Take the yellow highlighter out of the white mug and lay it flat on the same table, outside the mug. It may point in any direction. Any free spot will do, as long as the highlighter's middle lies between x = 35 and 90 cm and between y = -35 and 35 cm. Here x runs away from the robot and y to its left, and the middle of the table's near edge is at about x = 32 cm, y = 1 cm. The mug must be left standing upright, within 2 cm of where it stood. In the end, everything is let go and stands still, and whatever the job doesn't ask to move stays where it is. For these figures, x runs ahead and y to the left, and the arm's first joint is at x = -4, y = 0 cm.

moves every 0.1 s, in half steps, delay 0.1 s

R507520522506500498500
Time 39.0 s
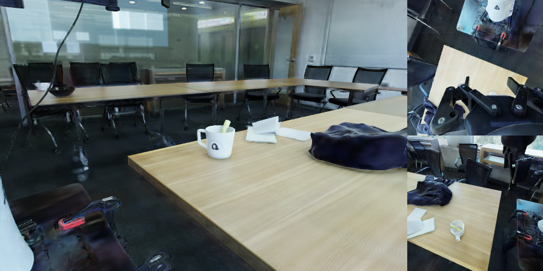C517 R490476394508595469417524551089e420404315

R516540542511500498500
R516542542511502498500
R516552552513502498500
R517558561515504497500
R518564570519504497500
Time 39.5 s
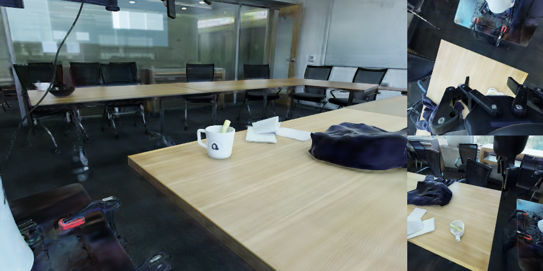C517 R493482399510596473417523551089e423404317

R518568574519504497492
R519570576521504498492
R519570576521506498495
R519570576521506498492
R519570576519506497492
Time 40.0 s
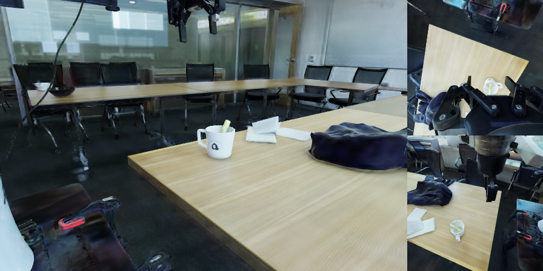C517 R499495413512598486418518555079e428404323

R519570576519504497494
R519568576519504497493
R521568575521504496493
R521568575521504496495
R523568574519504497492
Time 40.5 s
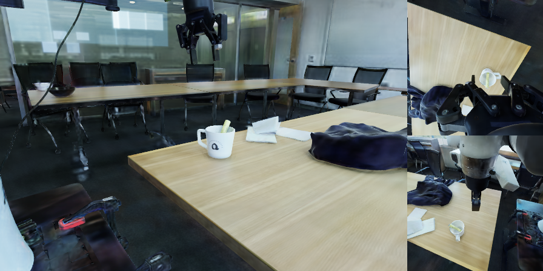C517 R503508427514599498419513558066e435406330

R524568575519504497492
R526568574518504495494
R527568576518504495492
R528568578518504495492
R529566579518504495493
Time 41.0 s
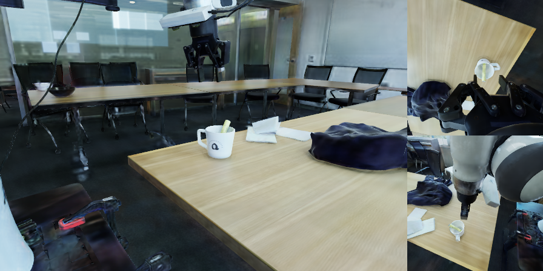C517 R507521439516598510420507560049e443409337

R530566581517504493494
R532562580517502493494
R529554577516502494494
R528546568514502496500
R526536557511502495500
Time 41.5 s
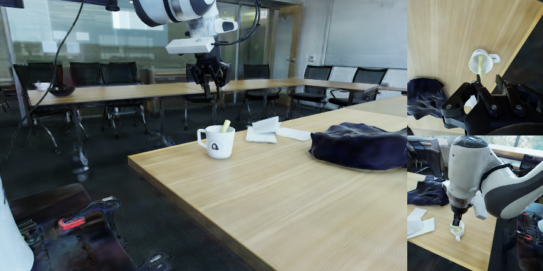C517 R510532450518596520421502561043e451414345

R525528548509502496500
R521522542508502494500
R520516537507502496500
R517512532507502496500
R516512531505502497500
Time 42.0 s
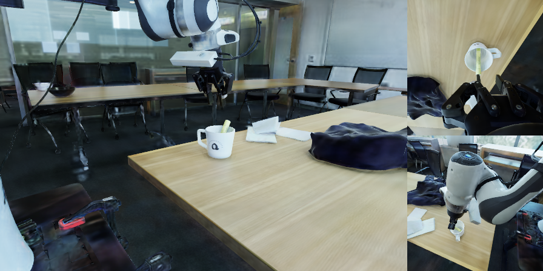C517 R512537455519595524421500561043e455417350

R516510528505502497500
R516512528504502495500
R515510526504502495500
R513506523
R512502518
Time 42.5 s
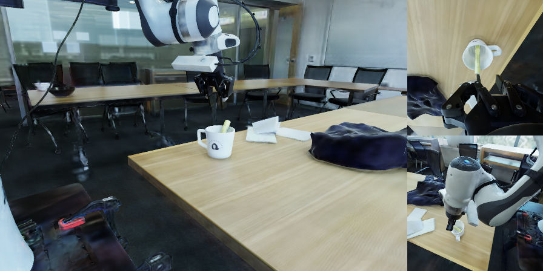C517 R513539458520595526421499562043e456419352

R512498514
R511498512
R508498512
R506500508
R503502505
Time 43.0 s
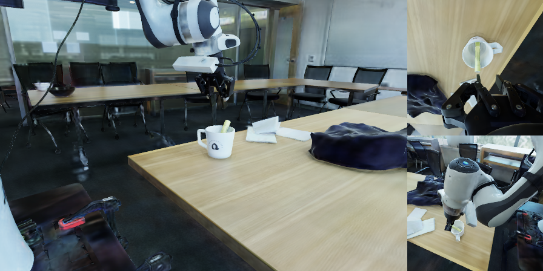C517 R514539459521594527422500562043e457420353

hold
hold
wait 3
R516518492
R532534486
R532536486
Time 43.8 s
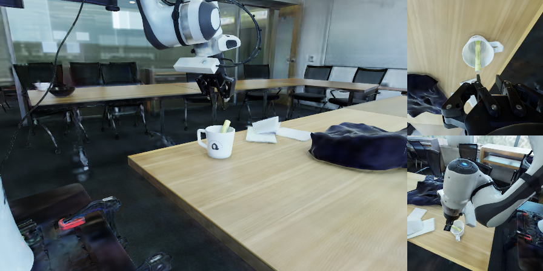C517 R515540459522594527422500563043e457421354

R530546494
R524544503
R520542508
R518538509
R516530509
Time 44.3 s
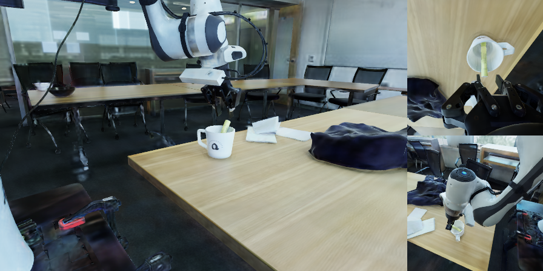C517 R519548458522594526422500563043e461424356

R513524508
R510520508
R508518509
R508518509
R507518507
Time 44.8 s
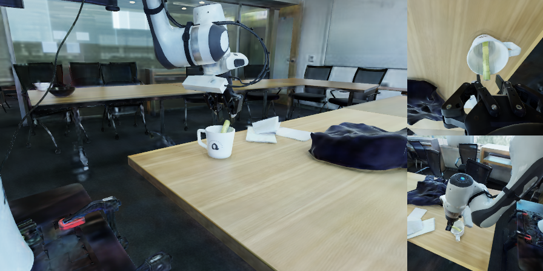C517 R521553460521594526422500563043e463427359

R506514506
R505508504
R505504504
R502500503
hold
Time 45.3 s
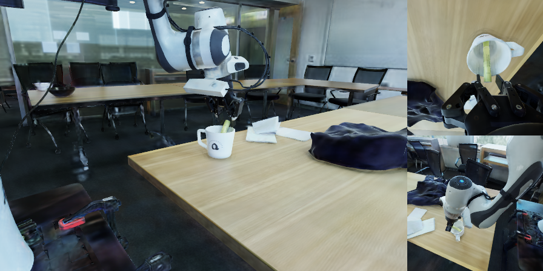C517 R522554460521594526422500563043e464429360

hold
hold
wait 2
R502500499500498500460
R500500500500498500460
R500500500500498500460
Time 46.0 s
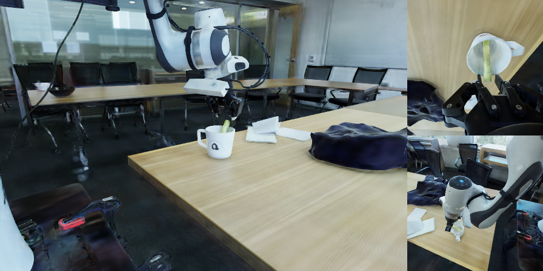C517 R522554460521594527422500562029e464429360

R500500500500498500470
R500500500500498500480
R500500500501500502482
R500500500501500502482
R500500500501500502482
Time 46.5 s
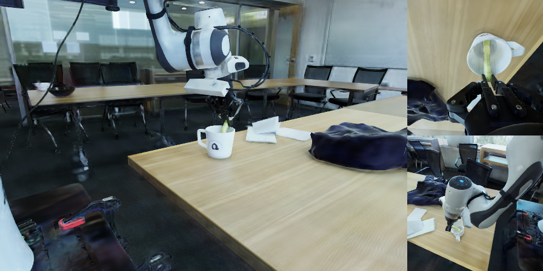C517 R522554460521594527421501562018e464429360

hold
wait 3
R504482507
R509464513
R516430523486500512490
R522402529473500521490
